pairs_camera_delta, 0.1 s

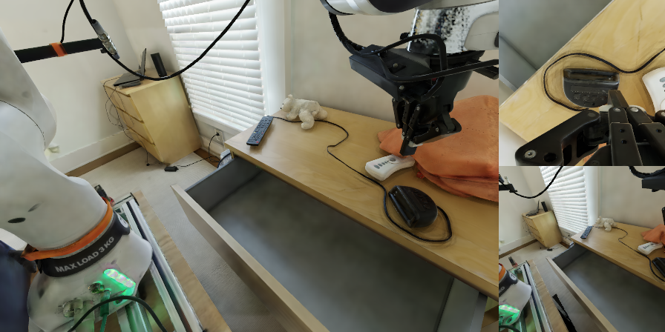R 293 -32 375, 20 76 62, -1 -64 77, 0. Camera 420, -13 -77 -62

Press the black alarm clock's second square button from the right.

position x=+44 y=+27 z=+8 rotation rx=+0.3 ry=+3.9 rz=+0.0
